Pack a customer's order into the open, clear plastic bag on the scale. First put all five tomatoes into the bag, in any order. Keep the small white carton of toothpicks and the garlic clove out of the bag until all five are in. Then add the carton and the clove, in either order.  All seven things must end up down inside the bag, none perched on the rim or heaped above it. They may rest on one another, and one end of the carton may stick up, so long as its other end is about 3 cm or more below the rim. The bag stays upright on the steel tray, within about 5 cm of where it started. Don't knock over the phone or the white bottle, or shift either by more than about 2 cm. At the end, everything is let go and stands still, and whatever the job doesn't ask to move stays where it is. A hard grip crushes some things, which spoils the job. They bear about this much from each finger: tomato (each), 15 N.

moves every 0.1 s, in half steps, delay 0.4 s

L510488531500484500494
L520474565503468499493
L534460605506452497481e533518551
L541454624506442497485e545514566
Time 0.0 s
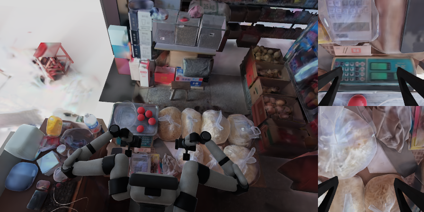C556 R552786352496600501401496510089e607730285 L462790357499600497400499506089e398726305

L542464638509442501494
L548478637509446501500
L544498595503460499500e557512561
L532504565501474498500e540490546
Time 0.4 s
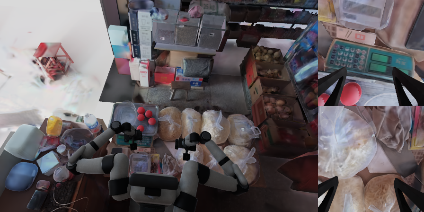C556 R552786352496600501401496510089e607730285 L465787370500600495403499478071e402730311

L511490541504488500500
L503484523506498501500
L504490505
L504492505
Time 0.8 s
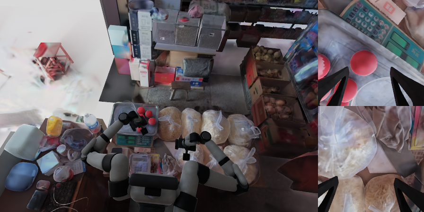C556 R552786352496600501401496510089e607730285 L472787391500600497415499447067e413735322

L504492505
L502494504
L502494504
L502496501
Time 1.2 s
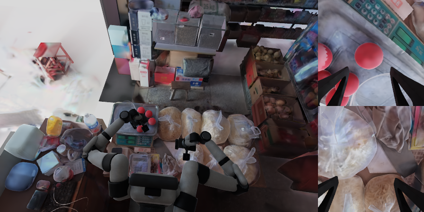C556 R552786352496600501401496510089e607730285 L472787395500600498419499442067e415734325

hold
hold
hold
hold
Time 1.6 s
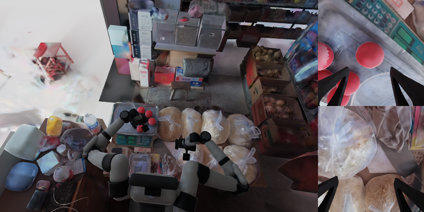C556 R552786352496600501401496510089e607730285 L473786396500600499419499442067e415734325

L500522500
L501544498
L506556494499500497496e503494502
L503564490e502488504
L494544499
L491524511
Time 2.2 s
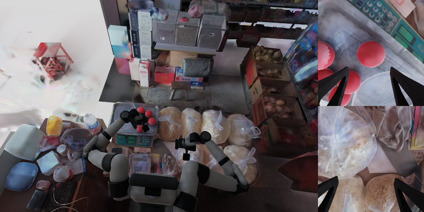C556 R552786352496600501401496510089e607730285 L473787397499600501418500443067e415734325

L495512504500498500495
L500506500498498499495e501488505
L500504500498498499494e500486504
L498500503500498500494
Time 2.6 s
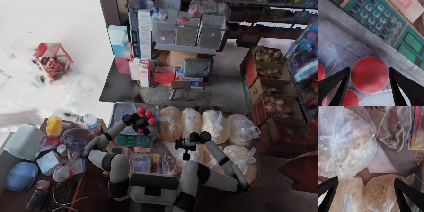C556 R552786352496600501401496510089e607730285 L474798395500600500418500443064e416734326

L497496505501498498494
L496498502501498498495
hold
L497500501
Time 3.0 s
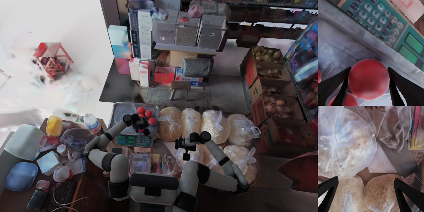C556 R552786352496600501401496510089e607730285 L474800395500600499417499444057e416733326

L497500501
hold
hold
hold
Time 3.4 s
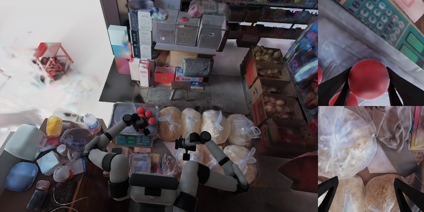C556 R552786352496600501401496510089e607730285 L474799395500600499418500443053e416733326

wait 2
L500472500
L500444500
L497402505
L498378508e486412508
L484392519506488497500e483408502
L471410534511478493500
L452450551517462487500
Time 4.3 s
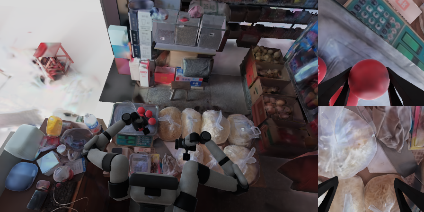C556 R552786352496600501401496510089e607730285 L474793395502600498418500442053e415729326

L447482559520452482500
L441500561523450481500
L441508558523450484500e483498478
L442508559525450485500e487502486
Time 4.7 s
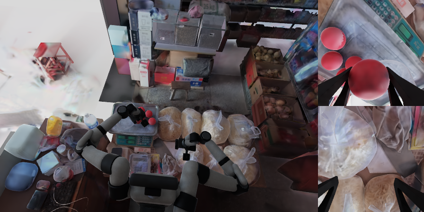C556 R552786352496600501401496510089e607730285 L471772401506600505426508433053e411715326

L443504562526448487500
L442510556526452492500
L443514555526456495500
L453522537518472497500
